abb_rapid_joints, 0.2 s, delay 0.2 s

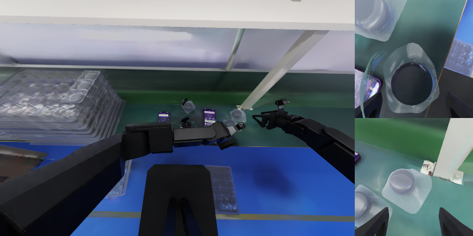R joints 8 60 11 -91 -54 13 23, 505 -423 110, 72 26 -65, 34 -94 0, 56. L joints 36 5 -86 82 35 15 -62, 394 -219 54, 16 -44 -88, -94 -34 0, 70. Torso joints 40. Base. Camera 218 26 569, 49 0 -87, 1 -100 1
T_ROB_R: MoveAbsJ [8.5,59.6,10.6,-90.7,-53.9,13.1,22.7], vmax, fine, tool0;
T_ROB_R: g_MoveTo 56.5;
T_ROB_L: MoveAbsJ [36.0,4.9,-85.8,82.1,35.2,14.6,-62.4], vmax, fine, tool0;
T_ROB_L: g_MoveTo 70.4;
Set_torso [40.0];
Set_base [0.0,0.0,0.0];

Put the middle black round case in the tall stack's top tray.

T_ROB_R: g_MoveTo 58.0;
T_ROB_L: MoveAbsJ [36.0,4.8,-85.7,80.9,35.2,14.3,-61.2], vmax, fine, tool0;
T_ROB_L: g_MoveTo 71.7;
